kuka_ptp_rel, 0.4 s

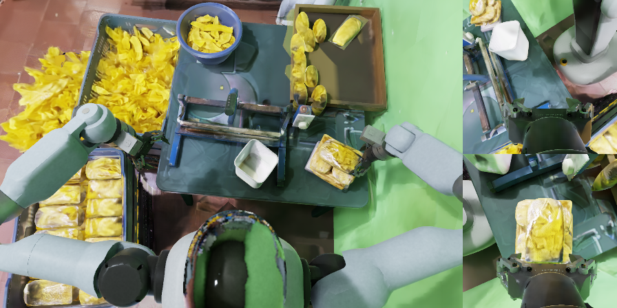R joints 70 32 -144 94 58 -17 -34, 401 -426 129, 5 11 -99, 90 -43 0, 99. L joints 132 8 -94 -115 -15 -4 68, 349 249 242, 2 -38 -93, -84 49 -22, 90. Camera 47 9 1297, 29 1 -96, 6 -100 1

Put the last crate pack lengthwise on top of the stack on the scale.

R: PTP_REL {A1 13.97, A2 -0.88, A3 -2.18, A4 11.11, A5 0.78, A6 -10.30, A7 -2.22}
R: GRIP(99.8)
L: GRIP(90.1)
